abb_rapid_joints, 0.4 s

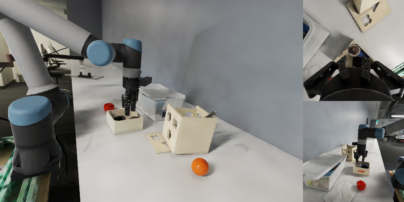R joints -198 -106 132 -116 -90 24, 360 24 83, 0 0 -100, -67 -74 0, 56. Camera 125 -628 356, 44 85 -30, 90 -44 8
MoveAbsJ [-198.1,-106.4,132.1,-116.0,-90.0,24.2], vmax, fine, tool0;
g_MoveTo 55.6;

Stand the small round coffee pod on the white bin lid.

MoveAbsJ [-198.4,-103.2,134.8,-121.6,-90.0,23.8], vmax, fine, tool0;
